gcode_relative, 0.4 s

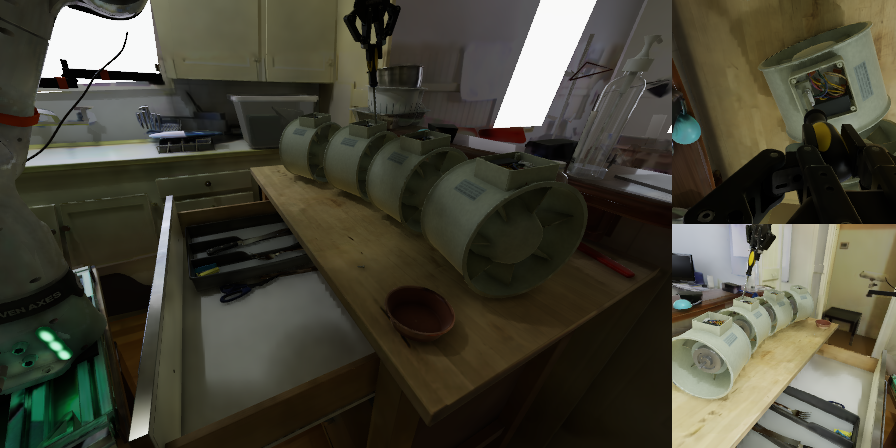R 728 -63 390, 27 4 -96, -89 38 -23, 25. Camera 141 -597 321, 60 66 -45, 75 -66 3

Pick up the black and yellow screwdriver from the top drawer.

G91 G1 X-0.2 Y0.4 Z-0.4 A-0.4 B-0.1 C0.4 S0.0
